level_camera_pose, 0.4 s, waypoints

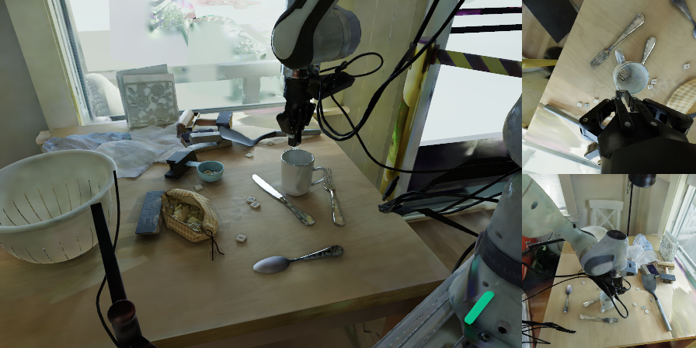R 87 431 827, -1 100 -1, -66 -2 -75, 17. Camera 558, 0 54 84, 100 0 0
R522608457499600499434498425017

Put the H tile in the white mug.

R523614447500600500433500425000
